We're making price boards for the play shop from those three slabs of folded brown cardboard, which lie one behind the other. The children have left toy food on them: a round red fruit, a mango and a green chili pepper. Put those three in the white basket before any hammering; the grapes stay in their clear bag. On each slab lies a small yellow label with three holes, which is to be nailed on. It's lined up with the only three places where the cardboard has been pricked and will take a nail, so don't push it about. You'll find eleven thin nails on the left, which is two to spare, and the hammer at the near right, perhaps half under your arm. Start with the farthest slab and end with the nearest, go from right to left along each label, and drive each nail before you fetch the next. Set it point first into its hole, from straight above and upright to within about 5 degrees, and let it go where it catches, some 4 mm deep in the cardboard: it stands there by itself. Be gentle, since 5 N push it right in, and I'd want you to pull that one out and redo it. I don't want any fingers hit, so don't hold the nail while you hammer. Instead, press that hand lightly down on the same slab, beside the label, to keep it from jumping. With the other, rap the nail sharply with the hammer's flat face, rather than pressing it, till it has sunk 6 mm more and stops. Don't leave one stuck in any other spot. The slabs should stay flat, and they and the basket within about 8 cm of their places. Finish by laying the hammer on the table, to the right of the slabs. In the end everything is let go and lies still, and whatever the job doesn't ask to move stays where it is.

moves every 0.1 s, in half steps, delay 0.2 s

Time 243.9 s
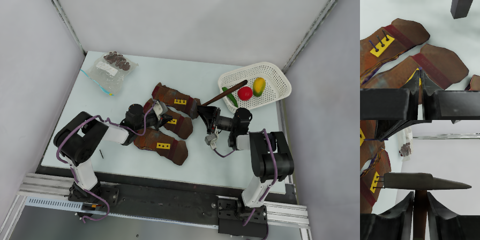C562 R524697365404503527498400502020 L497716368588524542543504410002

L518484516509504493499
L520480516511504493499
L518478516511504493499
L518478516511502493499
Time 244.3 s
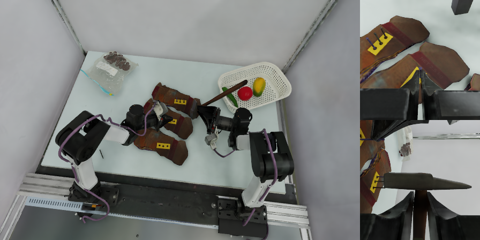C562 R524697365404503527498400502020 L497718368588524542542503409002

L518480516511502493499
L518480518511502493499
L516482516509502493499
L509486511508502495499
L504492504
hold
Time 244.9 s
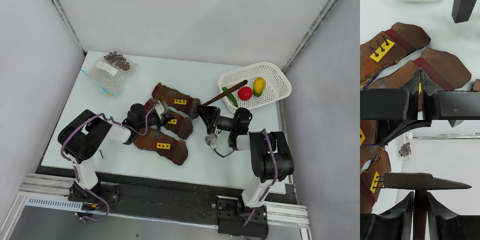C562 R524697365404503527498400502020 L499716370589520542542506409002

hold
hold
L498504500
L498504500
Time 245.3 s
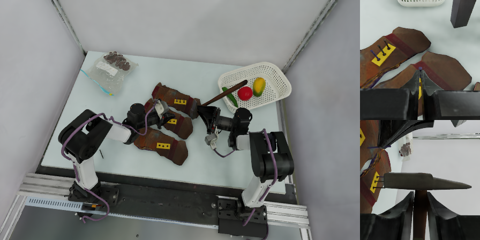C562 R524697365404503527498400502020 L499715370589519542541506409002

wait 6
L496504504
L497506508
L497512506496500502499
L496516504
L494520501494500505499
L494522501494498505499
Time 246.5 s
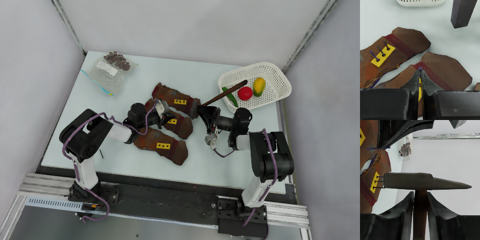C562 R524697365404503527498400502020 L500715371589519541541506409002

L494520501494498503499
L494520501
L494522501494498503499
L494516501
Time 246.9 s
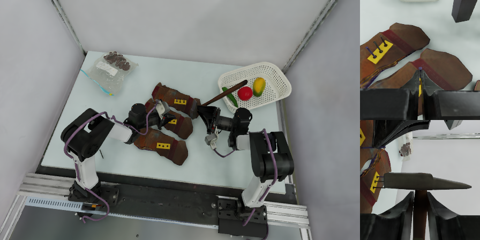C562 R524697365404503527498400502020 L500718370589521540540505409002

L494508503
L494504503
L496502502
L496502502
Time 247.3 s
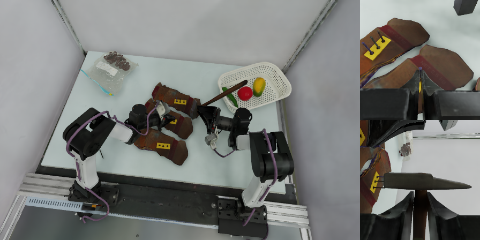C562 R524697365404503527498400502020 L499720370589523540540504409002

L494502503
L496502502
L496502502
L496502502
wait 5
L498500498
L498502498500500502499
L498502498
L498504498
L496504498
L496506498
L496508498
L498510496
L498512496
L498514496498502502499
L498514496
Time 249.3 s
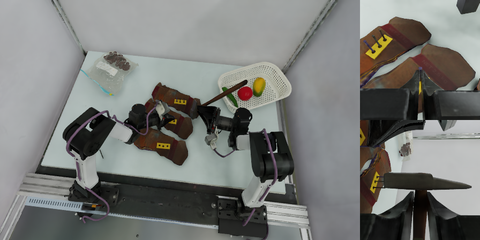C562 R524697365404503527498400502020 L499721371588523540541503409002

L498512496
L500512496498502502499
L500512496
L500510496
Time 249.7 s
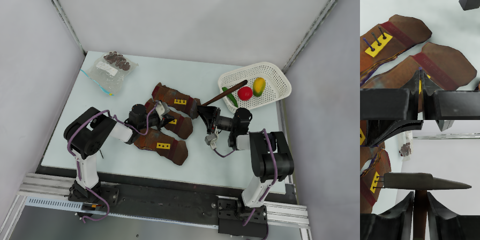C562 R524697365404503527498400502020 L499722371588524541541503409002

L500512496498502502499
L502512496
L500512496
L500512496
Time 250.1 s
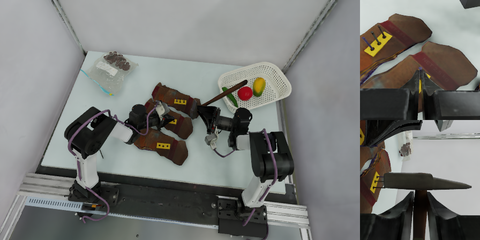C562 R524697365404503527498400502020 L499722371588524540541503409002

L500512496
L500512496
L500510496
L500506496
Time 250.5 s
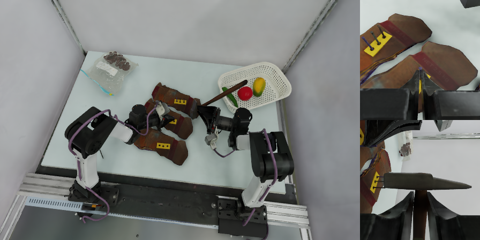C562 R524697365404503527498400502020 L499723371588524540541503409002

L500504496
L500504496
L500504498
L500504496
L500504498
L500502498
L500504498
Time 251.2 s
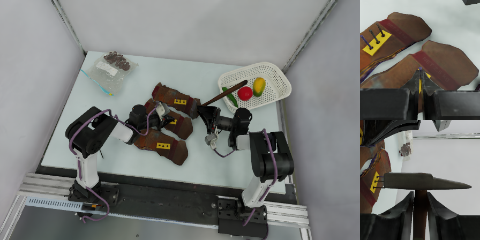C562 R524697365404503527498400502020 L499723371588524540541503409002

L500504498
hold
hold
hold
L500500500500500500499
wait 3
L500500500500500500529
L500500500500500500529
L500498500500500500525
L501490506
L503486508506498495500
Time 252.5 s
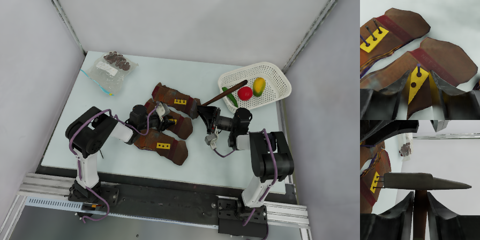C562 R524697365404503527498400502020 L498725370588527539540501408030

L503486508506498495500
L503486508506498495500
L499480506508498495500
L494474503508498495500
L486464499510498495500
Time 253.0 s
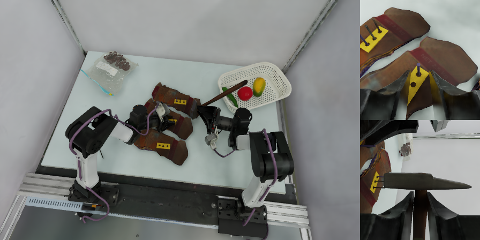C562 R524697365404503527498400502020 L499725370588526539540502408030

L479454496511498493500
L479436494515500492500
L483416496521502488500
L491422495519502490500
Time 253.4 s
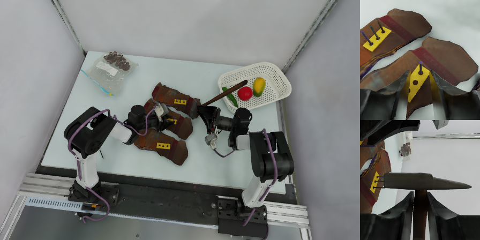C562 R524697365404503527498400502020 L497723370588525540541503409030

L493436493515504492500
R481500506500498500490 L490460505510504497500
R461500512500496502490 L486476518508506499500
R444500520 L479500532500506504500
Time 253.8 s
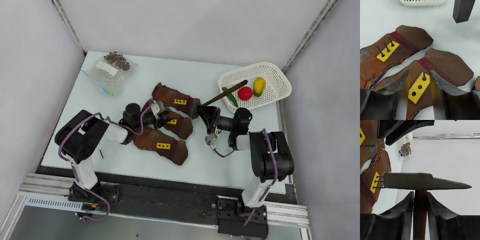C562 R524697365404503527498400502020 L495713370590517541541508409030

R432498521502494502490 L480518540497506506500
R430492521504494502490 L484540542491508511493
R434486525506496501490 L483564534485508514493
R438486526506498501490 L484570524483508514487
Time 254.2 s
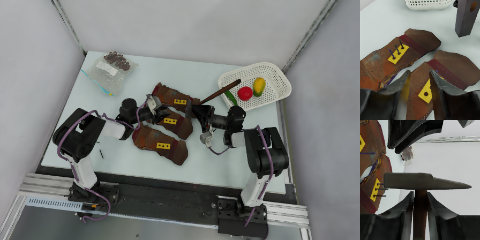C562 R517699367403503524498400504020 L492712376590516541540509409029

R438490524504498502490 L486564520483508512492
R446498520 L491556511487508509488
R451504517500498502490 L495550507489506507493
R467512513 L498544498489506507495
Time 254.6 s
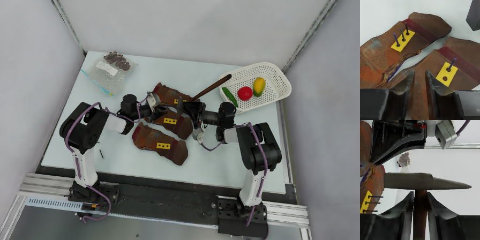C562 R508698371402502520498400501020 L489722381589524538538505408015

R475514511 L497538494490504505500
R485514508 L500526496492504505500
R488510503506502503490 L500520500494502503500
R488498501508500503490 L500512500
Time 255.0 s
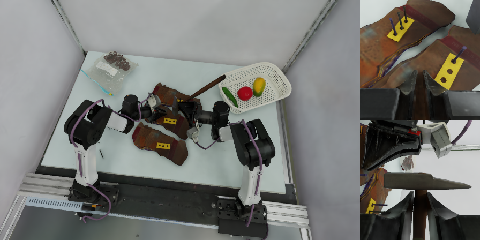C562 R504703372402504519497400505020 L488729381589528536537501407009

R490488501510500503490 L500510500
R490480499510500503490 L500510500
R490478499510500503490 L500510500
R490480499508500503490 L500510500
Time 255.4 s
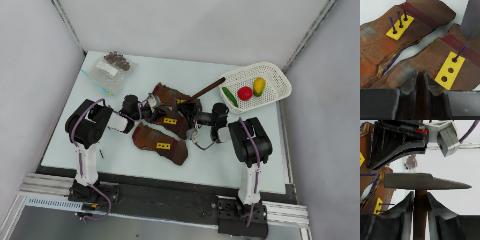C562 R504705373402504520497400506020 L488729382589528535537501407008

R488480499508500503490 L500510498
R490482499508500503490 L500510498
R494486499 L500510498
R498490502 L500510496
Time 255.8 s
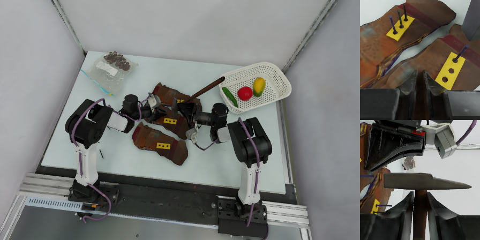C562 R503704373402503520498400503020 L489729382589528535536501407008

R502496504 L498510496
L498510496
L498508496
L498508496
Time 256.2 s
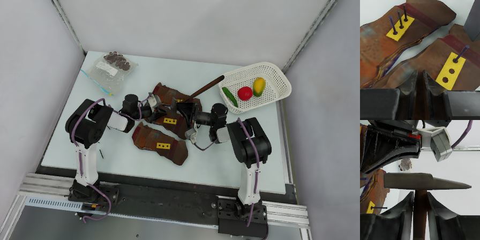C562 R502703372402501520499400501020 L489729382589528535536501407008

L498510496
L498508496
L498508496
L498508496
L498508496
L498508496
L498508496
L498508496
L498508496
R499462492515500505490 L498508496
R499422486531498509490 L498506496
R502382480541500512490 L498508496
R503350474546500513490 L498506496
R502442484521500506490 L498506496
R498554496492500497490 L500508496
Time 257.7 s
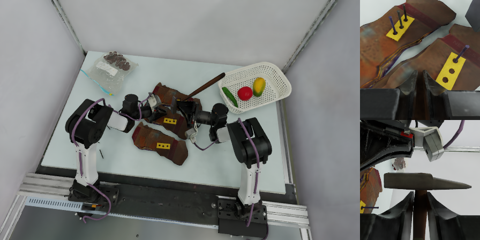C562 R502697372402497520501400493020 L489729382589528535536501407008

R498678498459500488490 L500508496
R498760496436500480490 L500508496
R499626492467500489490 L498506496
R499458492506500501490 L498506496
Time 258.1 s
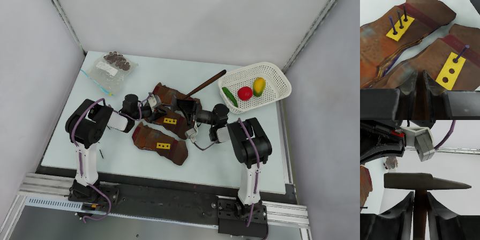C562 R502702373402497520501400493020 L489729382589528535536501407008

R499432492 L498506496
R499438492506500501490 L498508496
R499460490 L498508496
R499490490 L500508496
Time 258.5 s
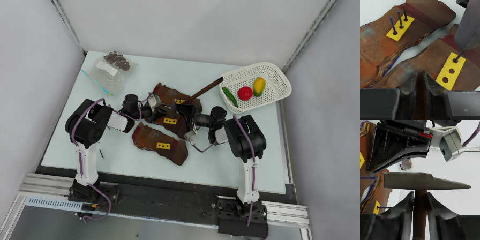C562 R502706373402499520500400496020 L489729382589528535536501407008

R499496490 L500506496
R499494490 L500506496
R499492490 L498508496
R499490490 L498506496
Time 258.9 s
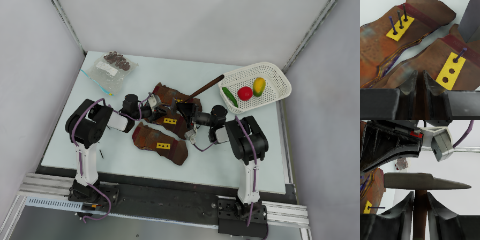C562 R502704373402499520500400495020 L489729382589528535536501407008

R499492494 L498506496
R502496498 L498506496
L498508496
L498508496
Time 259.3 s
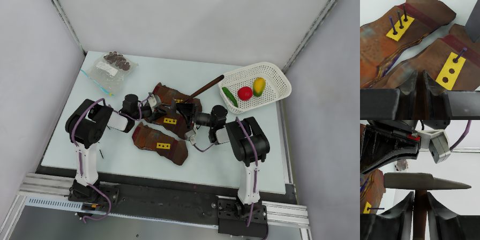C562 R502702372402499519500400495020 L489729382589528535536501407008

L500506496
L500506496
L500508496
R512492497 L505476506510502495500
R519482494498502500490 L512446517521504490500
R541472486496504498490 L514408523531504487500
R560460480496506498490 L517372528542504482500
R576468480494508497490 L505362528545502483500
R578482480492508497490 L493354527545502485500
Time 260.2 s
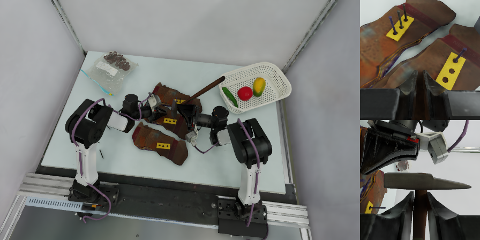C562 R505700369402500521500400498020 L489729382590528535536501407008

R560504480489504495490 L441384514529484505500
R546520479487500495490 L391428499509466525500
R530522483490498497490 L350466465483444546500
R521518486492496499490 L331486443468430558500
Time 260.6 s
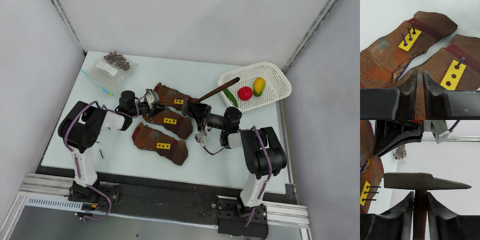C562 R515696367404501528499400499020 L485719384588526540539508408008

R513510489496496498490 L340484428462428556500
R507506491 L347482423461428552500
R505502493 L358484424460432542506
R503502494 L365488423457432535506
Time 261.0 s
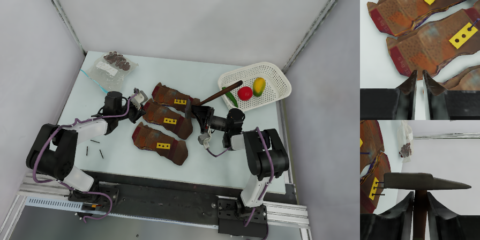C562 R518698366404503528498400502020 L462716375563554556562508422008

R506504495 L372482433458432526507
R504504496 L381470442462434522500
R504502496 L389464453465436516500
R502502496 L393466455465436514500
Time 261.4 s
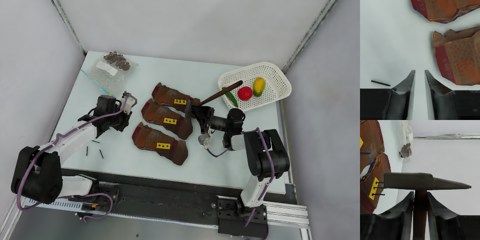C562 R518698366404503528497400502020 L440717360527582550583506445016

L393478457465438510500
L397486458463440510500
L398502462460442506500
L398510466460444506500
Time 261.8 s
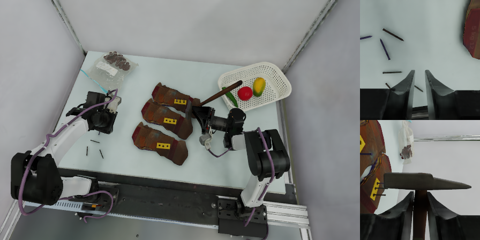C562 R519698365404503526497400503020 L425716352509593536594504467016

L405516474464448504500
L413520479468454501500
L425524494476464500500
L432528503482474500500
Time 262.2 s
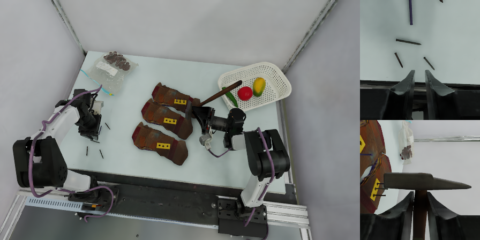C562 R518698365404503526497400503020 L409720343499600509600502493016

L444528508490482501500
L455530509494488501500
L467526509500492502500
L475524509500496502500
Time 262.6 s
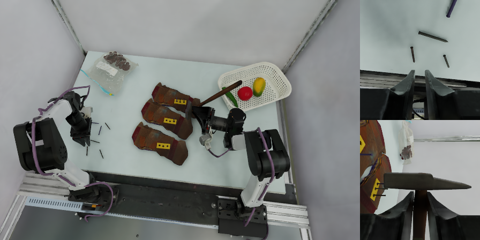C562 R518698365404503526497400503020 L399728338501599488600500509016

L483518514504498502500
L488516515504498502500
L490512521508498501500
L493510525510498503500
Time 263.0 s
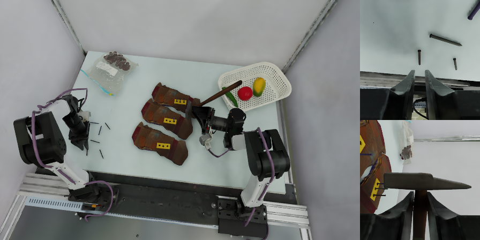C562 R518698365404503526497400503020 L397731336503598482599499510016

L491506527514498503500
L491502529515498505500
L491502529517498504500
L491502529517498504500
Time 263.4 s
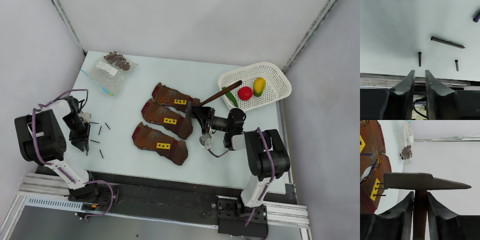C562 R518698365404503526497400503020 L397732335504598480599498511016

L491502529517498504500
L493500527515498505500
L494498521512498503500
L497496514508498501500
L499496508
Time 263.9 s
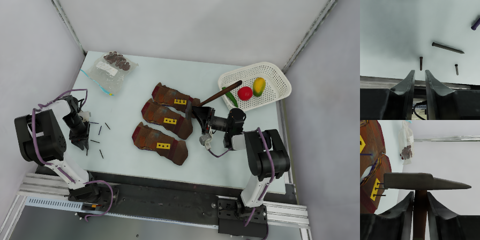C562 R518698365404503526497400503020 L396733337503599483599499511016

L500494504
L502494502
L502496500
hold
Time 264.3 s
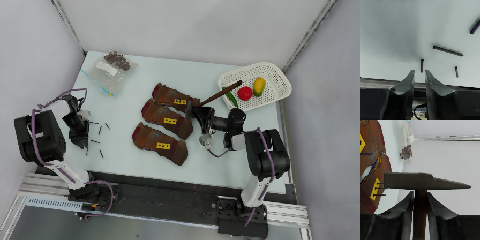C562 R519698365404503526497400503020 L396733338502599486599500511016

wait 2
L500500504
L501500510498502500500
L503502508
L503506506496502500500
L502510500494502499500
L504514498492502499500
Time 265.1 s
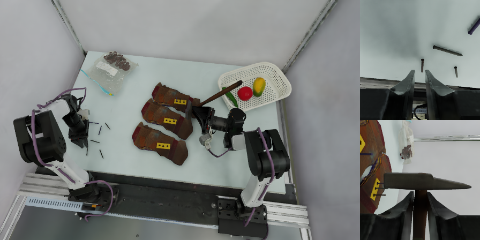C562 R519698365404503526497400503020 L396732339502599487599500511016

L504516496490502497500
L504516496490502497500
L506516495490502497500
L504514498492502497500
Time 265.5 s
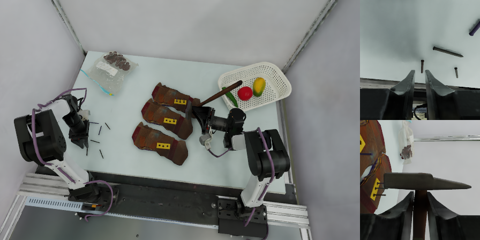C562 R519698365404503526497400503020 L396733339502599485599500511016

L504514498492502497500
L504514498492502497500
L504514496492502497500
L504516496490502497500
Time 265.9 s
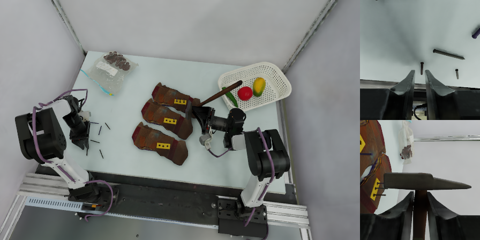C562 R519698365404503526497400503020 L396735338503598483599499511016

L504516496490502497500
L504516496490502497500
L504514496492502497500
L504514496492502499500
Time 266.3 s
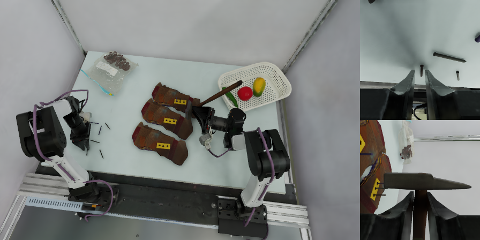C562 R519698365404503526497400503020 L396736337504598480599499511016

L504514496492502497500
L503516494490502497500
L505516493490502497500
L505516493490502497500
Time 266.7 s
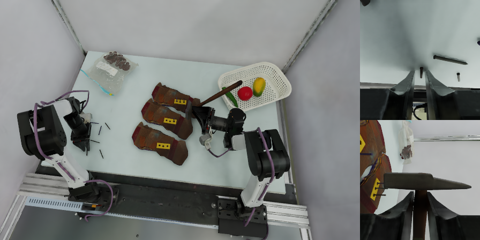C562 R519698365404503526497400503020 L396737336504598478599498511016

L500500500500500500500
hold
hold
hold
